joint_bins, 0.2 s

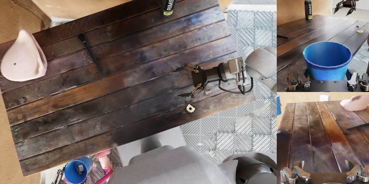R joints -152 13 100 122 51 2 -54, 285 -175 106, 14 84 -52, 99 -16 0, 88. L joints 156 -62 -83 -122 -47 -30 69, 101 273 79, 50 -78 -38, -84 -55 1, 74. Camera 239 -29 800, 9 -1 -100, -33 -94 -2

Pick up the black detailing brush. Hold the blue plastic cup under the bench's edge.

128 128 128 128 128 128 128 255 127 157 128 129 123 135 112 94
